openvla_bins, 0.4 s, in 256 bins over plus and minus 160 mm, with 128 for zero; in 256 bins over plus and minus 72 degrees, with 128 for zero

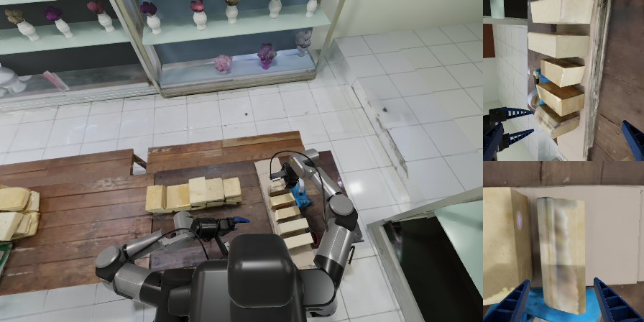R 239 120 1158, -14 48 87, -23 -87 44, 58. L -1 300 970, 82 15 56, -54 54 65, 101. Camera 1259, -1 -45 -89

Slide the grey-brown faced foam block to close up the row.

158 137 121 129 132 139 146 128 128 128 128 128 128 255
